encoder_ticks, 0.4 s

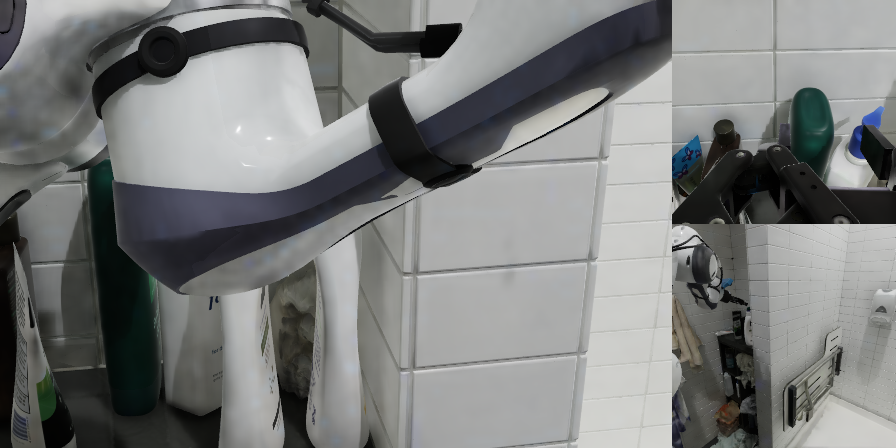R joints 18 38 18 -77 -88 128 -80, 804 326 253, 85 -31 -42, -34 -94 0, 56. Camera 112 444 459, 85 -37 -37, -40 -92 0
2254,2480,2257,1172,1048,3504,1142,56

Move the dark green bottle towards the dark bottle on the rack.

2250,2506,2259,1201,1068,3512,1124,56
